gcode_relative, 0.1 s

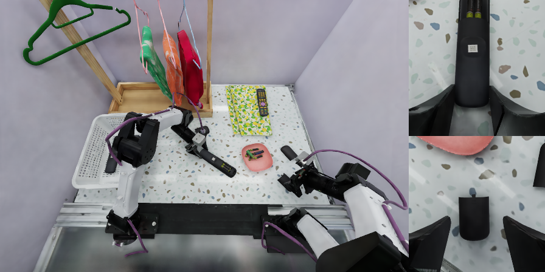R 177 -352 56, 53 41 -74, 64 -77 4, 69. L 304 31 20, -50 -75 -43, -83 55 2, 46. Camera 29 26 703, 47 0 -88, 1 -100 0

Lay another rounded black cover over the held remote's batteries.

T1 G91 G1 X0.0 Y0.0 Z0.0 A0.0 B0.0 C0.0 S70.3
T2 G91 G1 X0.0 Y0.0 Z0.0 A0.0 B0.0 C0.0 S0.3
